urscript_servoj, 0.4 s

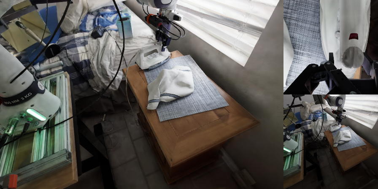R joints 18 62 -1 -67 2 116 15, 658 213 58, -23 -3 -97, -4 100 -3, 52. Camera 297 -491 531, 17 64 -75, 92 -38 -12
servoj([0.3149, 1.0774, -0.0217, -1.1679, 0.0410, 2.0259, 0.2605])
rq_move(104)

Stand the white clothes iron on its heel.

servoj([0.3202, 1.1096, -0.0251, -1.1277, 0.0296, 2.0287, 0.2612])
rq_move(103)
